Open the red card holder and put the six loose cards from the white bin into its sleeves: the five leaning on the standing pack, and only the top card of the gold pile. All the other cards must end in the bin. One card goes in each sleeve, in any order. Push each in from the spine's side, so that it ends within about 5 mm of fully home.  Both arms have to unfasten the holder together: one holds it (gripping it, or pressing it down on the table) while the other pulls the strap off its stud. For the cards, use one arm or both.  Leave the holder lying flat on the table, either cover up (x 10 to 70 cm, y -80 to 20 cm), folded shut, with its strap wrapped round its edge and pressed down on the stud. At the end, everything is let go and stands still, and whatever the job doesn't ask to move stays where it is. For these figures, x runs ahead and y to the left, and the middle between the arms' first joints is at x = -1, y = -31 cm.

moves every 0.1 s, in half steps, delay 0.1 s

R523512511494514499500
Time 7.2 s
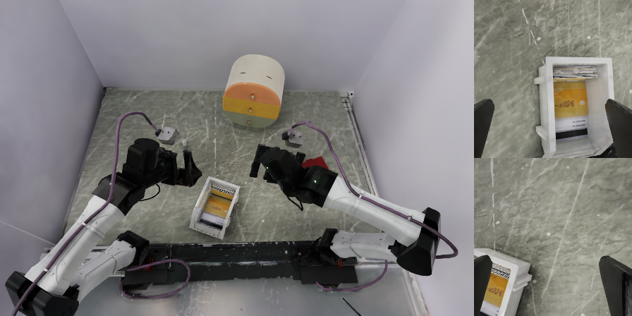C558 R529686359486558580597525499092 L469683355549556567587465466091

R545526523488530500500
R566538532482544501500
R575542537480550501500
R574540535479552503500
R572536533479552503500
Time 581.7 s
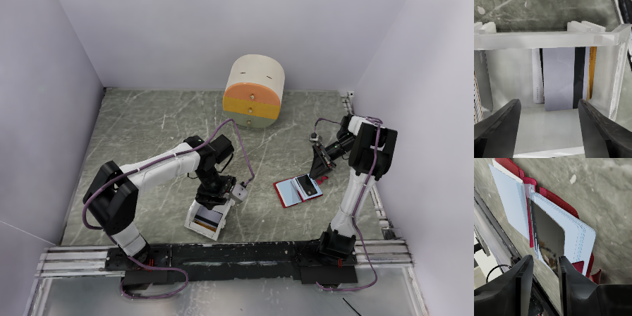C558 R576725370425561473558579520023 L490713335534589469461483409047

L483514491492500511500
L487508492495500507500
L493502495
L496500497
hold
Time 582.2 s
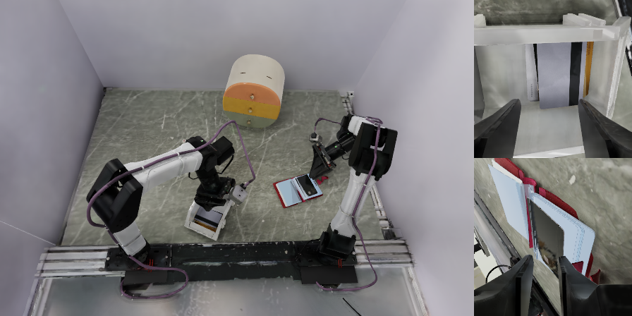C558 R576726370425561474558579520023 L488714335530589467462479410047

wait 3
R500506500
R500512500
R498514500
R496516497
R495514495
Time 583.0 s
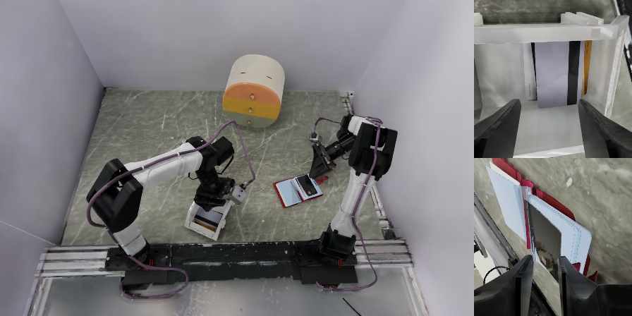C558 R577726371426562474558579522023 L488715334530589467462479410047

R497512493
R497510492
R497508492
R497508492
R497508492
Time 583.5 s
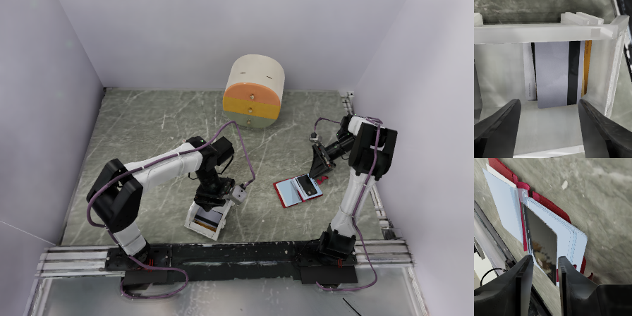C558 R577727371426562475558578522023 L488715334530589467462479410047

R497506493
R497506495
R499506496
R498504498
R498504498
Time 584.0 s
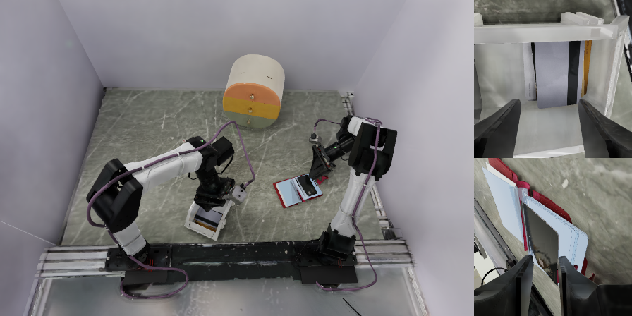C558 R576727370426562474558579521023 L488715334530589467462479410047

R498504498
R498504498
hold
hold
hold
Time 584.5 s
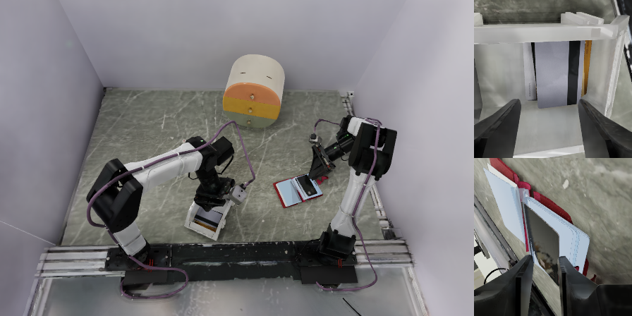C558 R576727370425561474558579520023 L488715334530589467462479410047

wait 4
R498504498
R494502497
R490502497
R490502497
R492502501
R497502504507498497500
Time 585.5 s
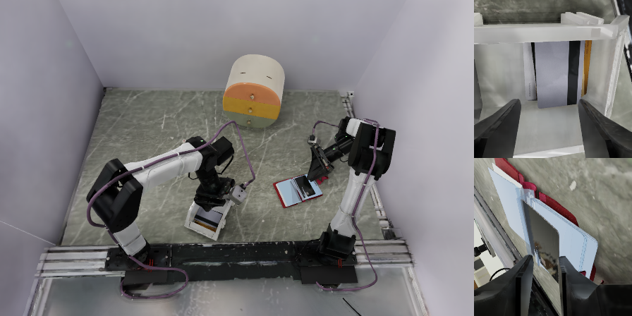C558 R574727368424559473556581517023 L488715334530589467462479410047

R503502508507498495500
R503502508507498495500
R503502508507498495500
R503502508509498495500
R503502508507498495500
R503502508507498495500
R503502507507498497500
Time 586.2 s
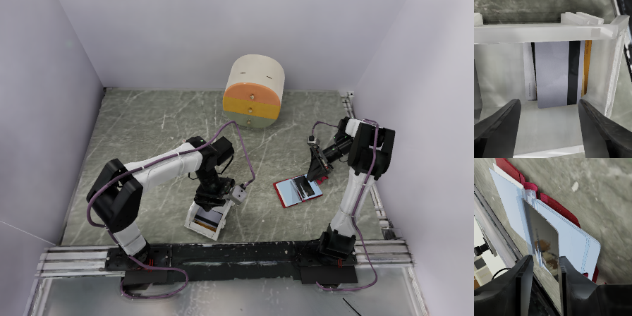C558 R574727368424559472557581517023 L488715334530589467462479410047

R503502507508498497500
R503502507508498497500
R503502507508498497500
R503502507508498497500
R506500511508498497500
R512500516507498497500
R512500518507498497500
R512504518508498497500
R512508516507498497500
R508508513507498497500
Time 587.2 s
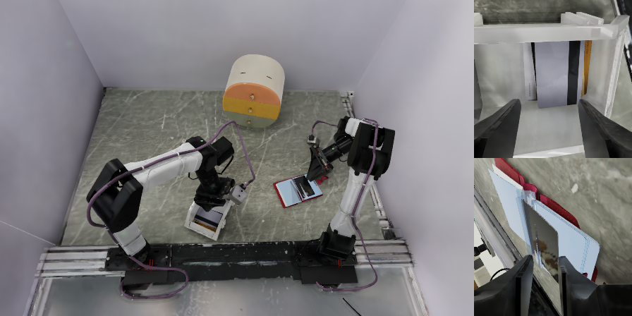C558 R574727369425560473557580518023 L488715334530589467462479410047

R506508511507498497500
R505508511507498497500
R503508510506498499500
R503508510506498499500
R503508510506500499500
R503508510506500499500
R505508511506500499500
R503506508
R503504508
R503504508
R503504507
R503504507
R503504507
R503504507
R503504507
R503504507
R503504507
R503504507
R505496507
R507488505
R513488508
R515488506
R516488502
R513492494
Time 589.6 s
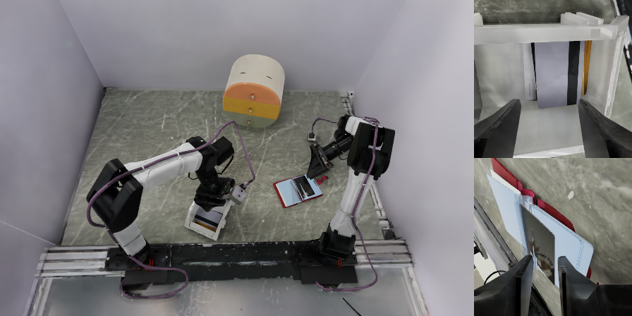C558 R575727372426562475558578523023 L488715334530589466462479410047

R510496485490500501500
R509500481490500503500
R509504481488500502500
R507502481490500501500
R507502481490500501500
R507502481490498501500
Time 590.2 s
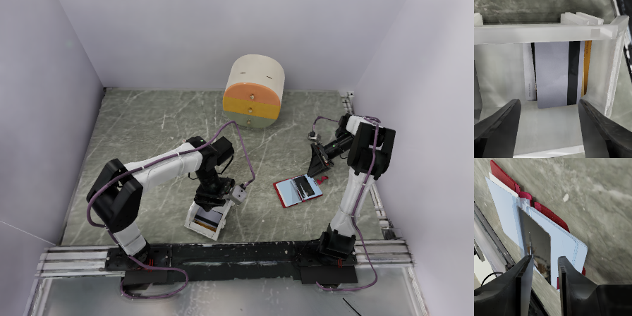C558 R575727373425562476558578523023 L488715334530589466462479410047

R507502481490498501500
R507502481490498501500
R507502481490498501500
R507502483490498501500
R507502483490498501500
R507502483490498501500
R507502483492498501500
R507502483492498501500
R507502483492498501500
R507502483492498501500
R509502481492498501500
R511502481492498501500
R511502481492498501500
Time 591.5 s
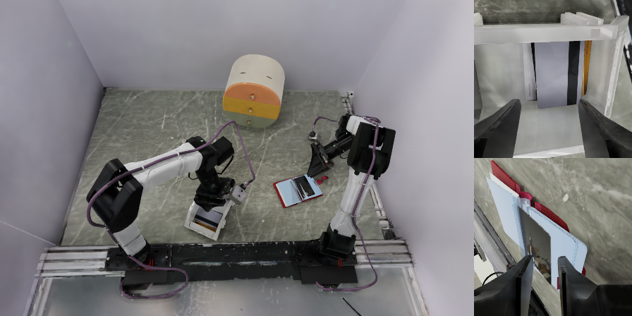C558 R575727373425561476557579522023 L488715334530589466462479410047

R513502482492498499500
R513502482492496499500
R513502482492496497500
R513502482492496497500
R513504482492496497500
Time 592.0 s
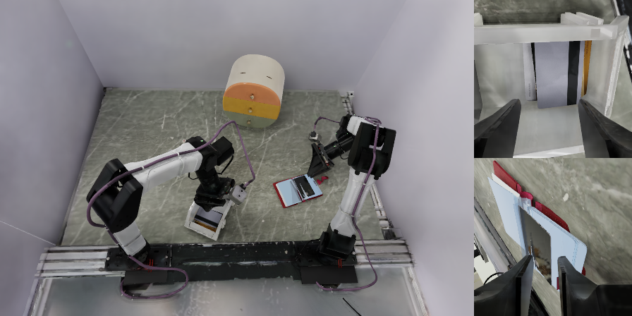C558 R575727373423560477556580521023 L488715334530589466462479410047

R513504482492496497500
R513502482492496497500
R513502482492496497500
R513502482492496497500
R513502482492496497500
R513504482492496497500
R513504482492496497500
R513502482492496497500
R513502482492496497500
R505504482492496497500
R499504482492496497500
R492504483492496497500
R488504482492496497500
R488504484492496497500
R484506484492498497500
R478506485492498497500
R478506485492498497500
R482506485495496495500
R486506488497496495500
R487506490
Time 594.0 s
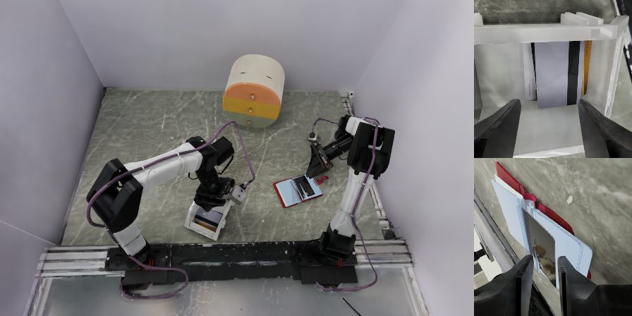C558 R574727372423559475556581518023 L488715334530589466462479410047

R489506490
R489506490499496496500
R489506490501494496500
R489506490501494496500
R489506490501494496500
R489506490501494496500
R489506490501494496500
R489506490501494496500
R489506490501494496500
R489506490501494496500
R494498489501494496500
R498492488501494496500
R504490486501494496500
R512486488501494496500
R518486488501494496500
R522488489501494496500
R524486489499494496500
R522492489499496496500
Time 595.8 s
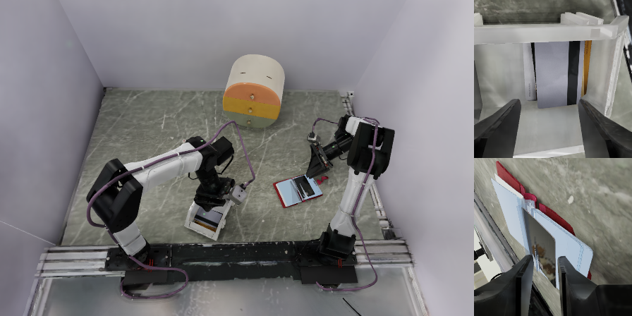C558 R574727372423559475556581520023 L488715334530589466462479410047

R520496489497496495500
R514500488494496497500
R510504487494496497500
R510502487494496497500
R510504487495496495500
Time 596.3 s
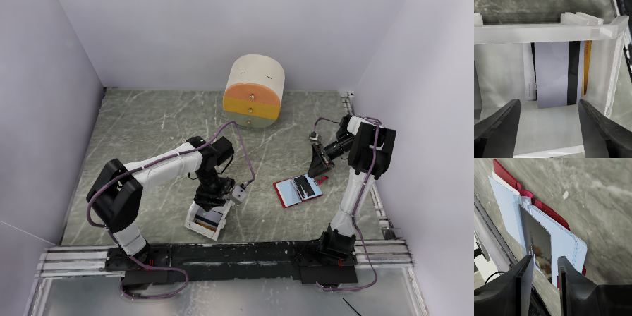C558 R576727372423560476556580521023 L488715334530589466462479410047

R510502487495496495500
R510502487495496495500
R510502487495496495500
R510502487495496495500
R510502487495496495500
R510502487494496497500
R510502487494496497500
R510502487494496497500
R508504489497496495500
R508504489497496495500
R507504491497496495500
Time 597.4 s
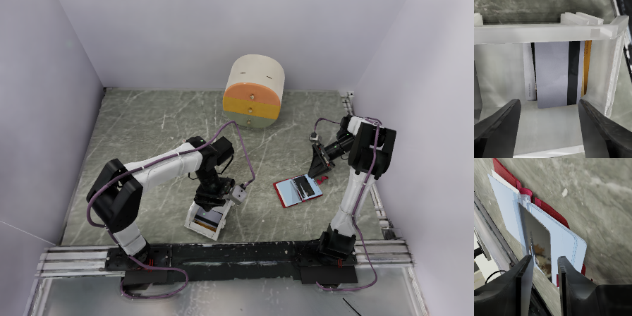C558 R576727372423559475556580520023 L488715334530589466462479410047

R508502489497496495500
R508502489497496495500
R508502489497496495500
R508502489497496495500
R507502491497496495500
R508502489497496495500
R508502489497496495500
R509502491497496495500
R511502492497496495500
R514502490497496495500
R503488492493502503500
R501488494493502503500
R501488494493502503500
R499486494
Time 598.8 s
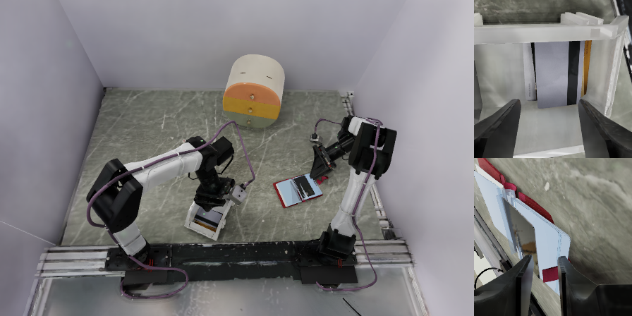C558 R578729372426562474558578522023 L488715334530589466462479410047

R497488493
R497488495
R497488495
R497488495
R497488495
R494488497
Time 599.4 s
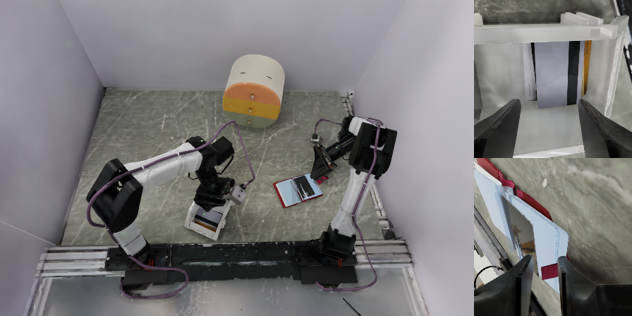C558 R579730371427563473559578522023 L488715334530589466462479410047

R492488499497504506500
R490486499497504506500
R490486499497504506500
R492486499497504506500
R490480499497504506500
R490474501497504504500
R484476500
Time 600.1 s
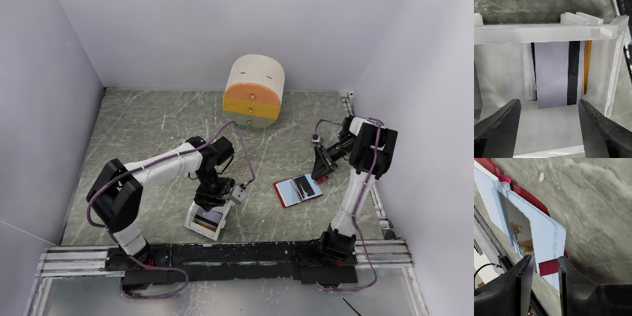C558 R580729371427563473559578522023 L488715334530589466462479410047

R482476499
R482478501
R482478501
R482478501
R484478502
R484478502
R486480500
R488482500
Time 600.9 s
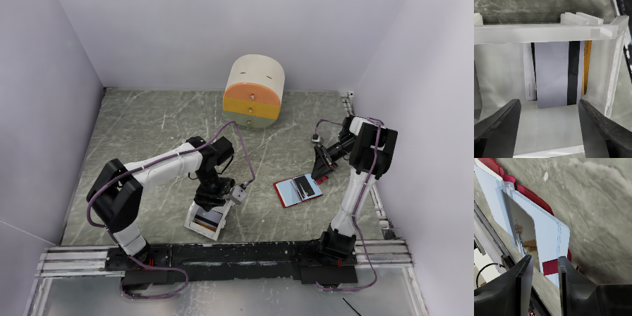C558 R579728371426562473558579521023 L488715334530589466462479410047

R490486499
R494492499
hold
hold
hold
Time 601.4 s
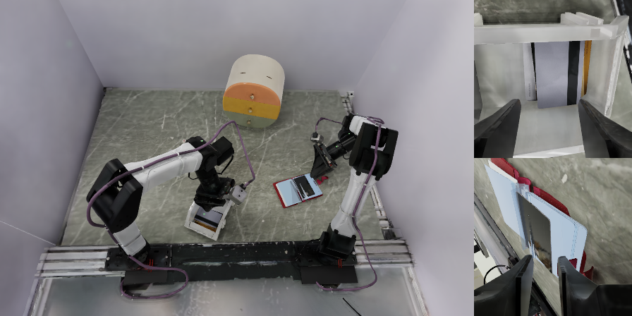C558 R578726371425561474558579520023 L488715334530589466462479410047

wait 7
R502506500
R502508500
R502512500
R502516500
R502516500
R502514502
R503514505
R503514505
R503514505
R503514505
R502512502
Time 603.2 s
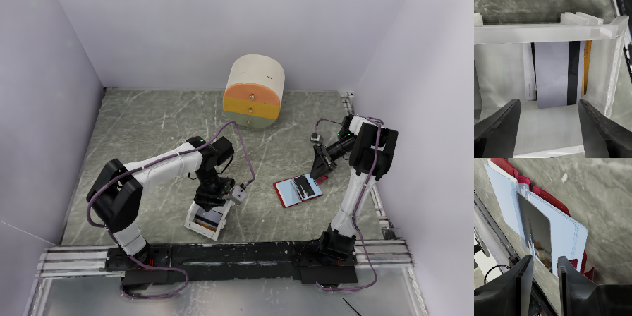C558 R578726371425561474558579520023 L488715334530589466462479410047

R502510502
R500510500
R500508498
R500504498
hold
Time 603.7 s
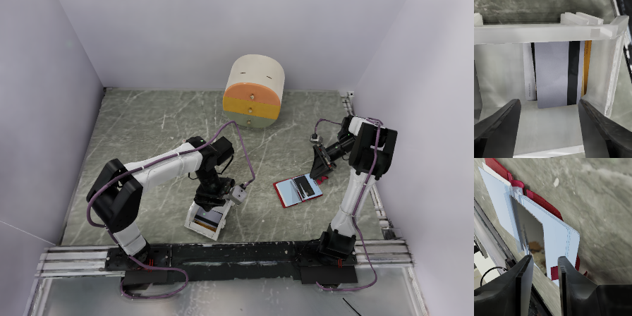C558 R578728371426562474558579521023 L488715334530589466462479410047

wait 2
R498498498
R496496497
R492496497
R490496497
R488496496
R486494498
R488494498
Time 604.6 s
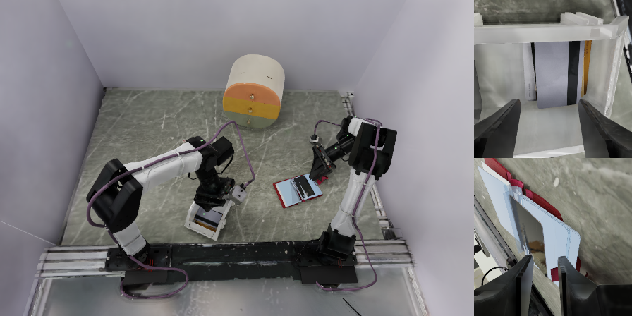C558 R577728370425561473558579519023 L488715334530589466462479410047

R488494500
R490492503
R491492505
R491492505506498501500
R491492505506498501500
R491492505506498501500
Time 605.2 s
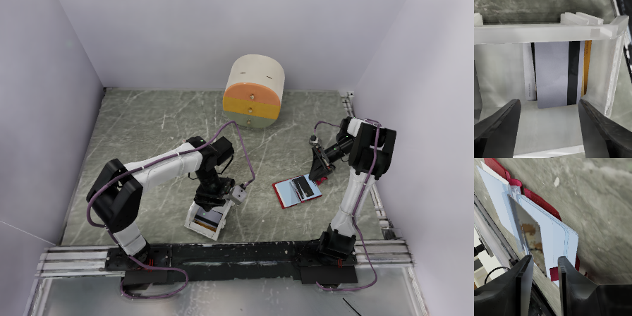C558 R576728369425561473558579518023 L488715334530589466462479410047

R495492505
R499494506
R501494506
R503494505
R503494505
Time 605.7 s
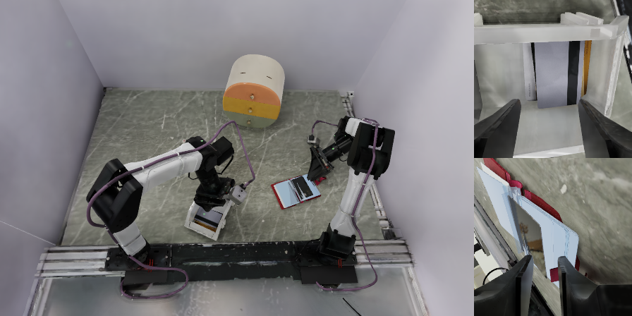C558 R575728370426561473558579520023 L488715334530589466462479410047

R504494503
R502496500
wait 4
L500470500
L500440500
L502414500
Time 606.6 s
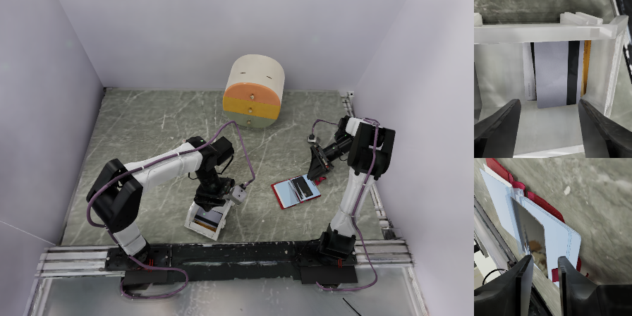C558 R575728370425561473557579521023 L487713334529589466462478410047

L520406505507508495500
L532414505511514495500
L554446504517524492493
L574474509523532491493
L555502508519526497495
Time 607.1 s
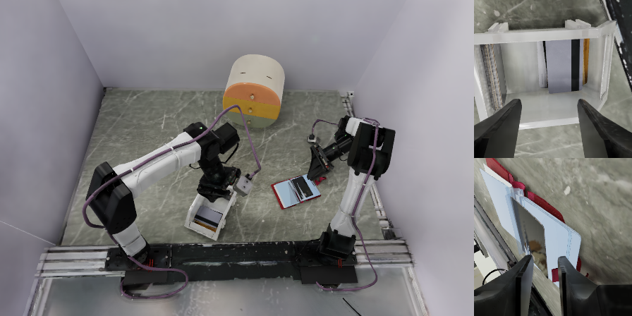C558 R575728370425561473557579521023 L493698336533589470456487411043

R498494500498496500500 L564514521523526497494
R496490499498494500500 L578514533527528492494
R496490501500494500500 L570508536525524492500
R492496497 L584506536530528486494
R485502494 L590506537532530486494
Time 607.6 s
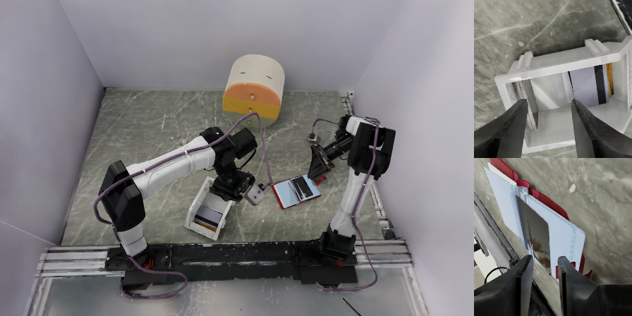C558 R575727370425561473557579521023 L503699336532591473442496419035

R485502494 L576504535528524488500
R487504494 L588506535532528486494
R493506495 L592508537535530485494
R494508497 L580504534530524488500
R494508497 L590504535533528484494
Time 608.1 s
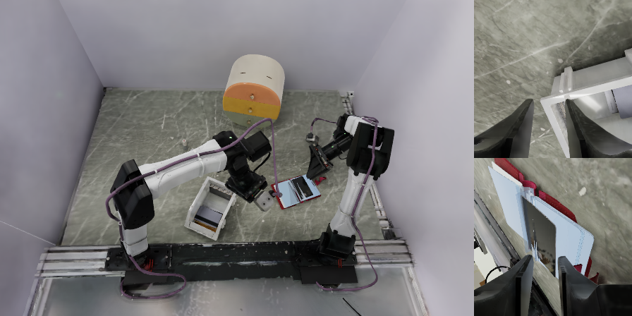C558 R574726370426561472557579522023 L515700339534592480430511429025

R496508497 L596504538533530484494
R496506497 L580502536528524486500
R496506501 L592504535531528484494
R498504502 L594504534535530485494
L585500530530524486500
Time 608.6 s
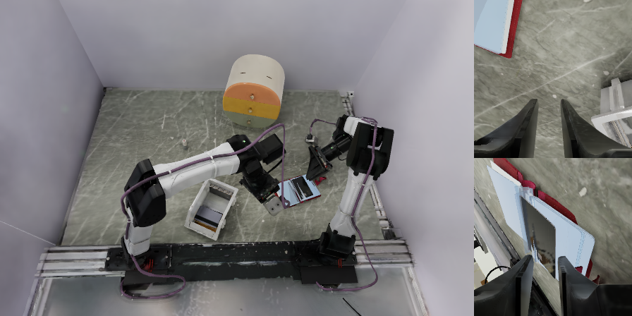C558 R573727369426561471557579522023 L528700343538591487420525445014

L592506531533528484494
L596510534535530483495
L584508534531524484500
L590522535524518487500
L590534535518510490500
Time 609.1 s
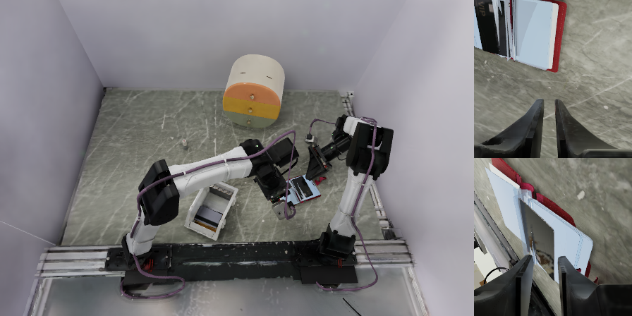C558 R573727369426561472557579522023 L540703346542590492415536462009

L592534537516508490500
L588550535513504494500
L584556532511504494500
L588556533511502494500
L586558533511502494491
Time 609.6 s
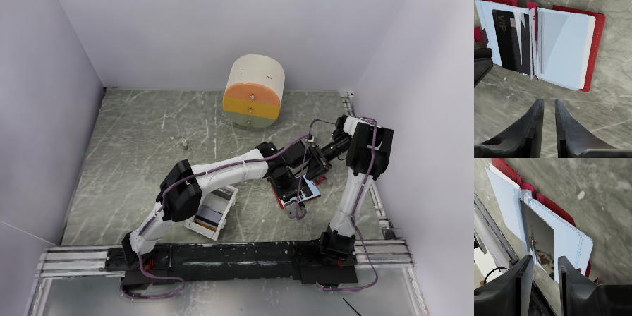C558 R573727369426561472557579522023 L553712351543590493414538465009

L577554527509500493491
L567546524509500495500
L556538520509500495500
L548526517509500495500
L531528509507500497500
